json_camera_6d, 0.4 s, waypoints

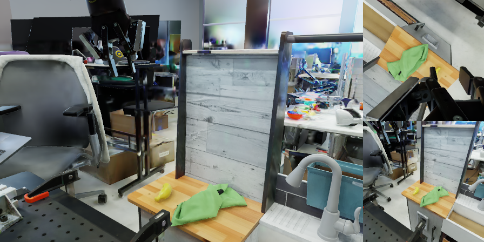R -126 -110 557, 20 95 25, -98 18 11, 34. Camera 460, 0 -97 -26
{"arm": {"position": [-0.126, -0.110, 0.557], "rotation": [-0.056, 0.263, -0.963, -0.978, 0.180, 0.106], "gripper": 0.034}}

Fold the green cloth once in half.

{"arm": {"position": [-0.067, 0.038, 0.633], "rotation": [0.375, 0.229, -0.898, -0.916, 0.238, -0.322], "gripper": 0.034}}
